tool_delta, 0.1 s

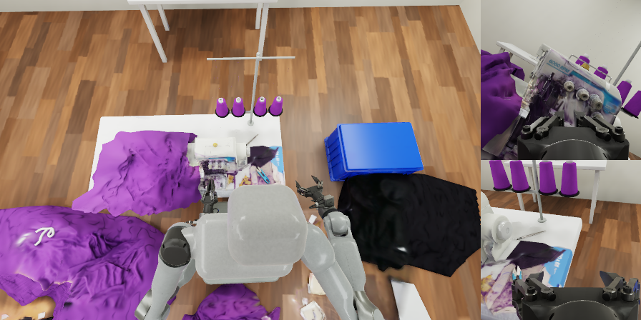R 339 1190 288, -24 60 77, 96 0 30, 89. L -141 1246 285, 8 6 100, 87 -50 -4, 17. Camera 1403, 1 95 31, 100 -1 0

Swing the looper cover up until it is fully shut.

L486476480497492517488
